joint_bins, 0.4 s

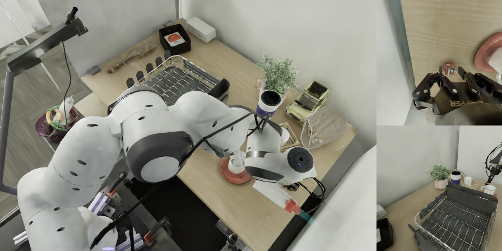R joints -13 42 -18 -103 39 149 -65, 601 -332 242, 22 2 -98, -9 100 0, 56. Camera 134 -315 1168, 38 37 -85, 70 -72 0

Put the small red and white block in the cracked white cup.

127 130 129 129 129 130 127 161
